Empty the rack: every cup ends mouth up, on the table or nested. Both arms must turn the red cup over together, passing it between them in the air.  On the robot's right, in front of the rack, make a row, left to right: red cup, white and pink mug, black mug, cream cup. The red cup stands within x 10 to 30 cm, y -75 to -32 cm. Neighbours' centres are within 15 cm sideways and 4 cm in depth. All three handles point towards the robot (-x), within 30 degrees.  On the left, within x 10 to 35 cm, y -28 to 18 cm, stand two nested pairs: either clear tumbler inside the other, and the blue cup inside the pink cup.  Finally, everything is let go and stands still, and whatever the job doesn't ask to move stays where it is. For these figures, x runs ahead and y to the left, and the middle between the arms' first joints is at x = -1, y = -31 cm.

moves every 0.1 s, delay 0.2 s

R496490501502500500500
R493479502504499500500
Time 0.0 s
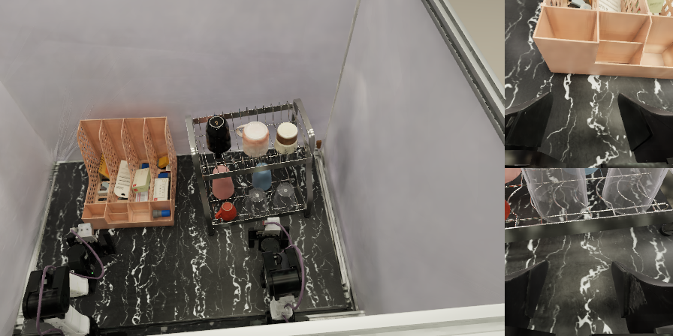C555 R514843418496526596600501504089 L360841411492529596599494510089

R488463506506499500500
R484449512509499501500
R482453521508500500500
R483463528505502499500
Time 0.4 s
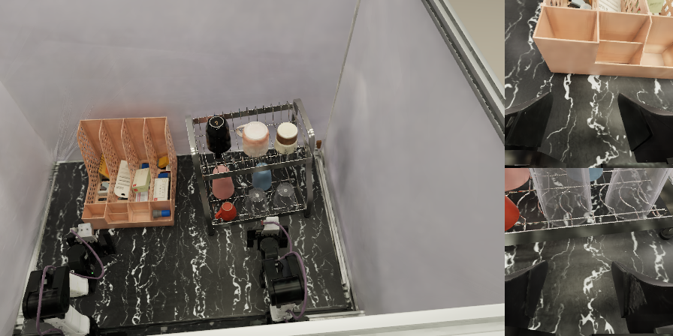C555 R512838418494524597600501506089 L360841411492529596599494510089

R489483525500503498500
R494493520499503498500
R499498514499503498500
R499497513500503499500
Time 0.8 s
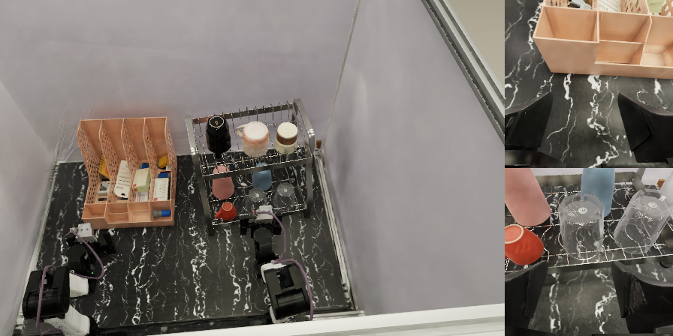C555 R506827425493517598600501507089 L360841411492529596599494510089

R498493514
R497490516502502499500
R497490513
R498490510
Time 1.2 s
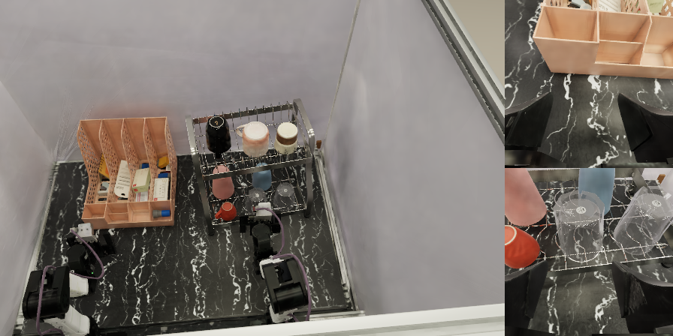C555 R506829427495520598600500505089 L360841411492529596599494510089

R498491507
R498492506
R498491506
R498491506503501500500
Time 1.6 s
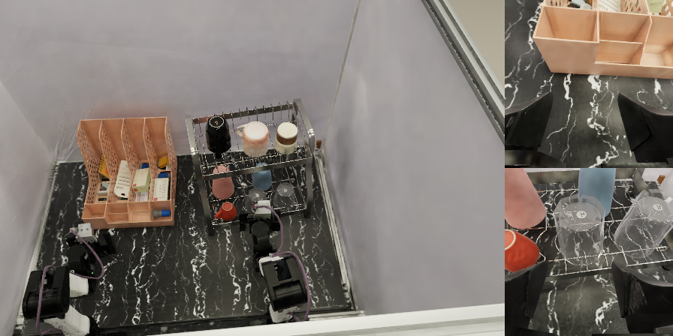C555 R506828429495520598600500505089 L360841411492529595599494510089

R499492506
R500495504
R500497502
R500497501
